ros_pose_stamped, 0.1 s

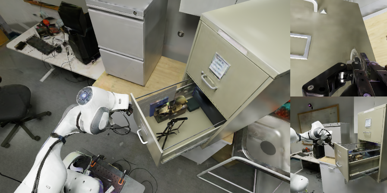R 448 -63 365, 52 -17 -84, 38 92 5, 0. Camera 97 -348 1117, 50 28 -82, 49 -87 0
pose: {position: {x: 0.4482, y: -0.0631, z: 0.3654}, orientation: {x: 0.195, y: 0.938, z: -0.034, w: 0.284}}
gripper: {position: 0.0000}

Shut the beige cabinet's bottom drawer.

pose: {position: {x: 0.5211, y: -0.1197, z: 0.3609}, orientation: {x: 0.201, y: 0.925, z: -0.073, w: 0.314}}
